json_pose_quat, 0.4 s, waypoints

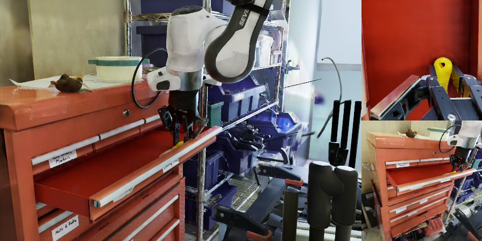R 571 -69 165, 19 -23 -96, -98 -8 -18, 25. Camera 109 651 418, 53 -82 -22, -84 -54 0
{"arm": {"position": [0.571, -0.069, 0.165], "rotation": [0.016, 0.719, -0.679, 0.149], "gripper": 0.025}}

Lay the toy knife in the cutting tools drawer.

{"arm": {"position": [0.591, -0.080, 0.168], "rotation": [0.018, 0.714, -0.681, 0.164], "gripper": 0.000}}
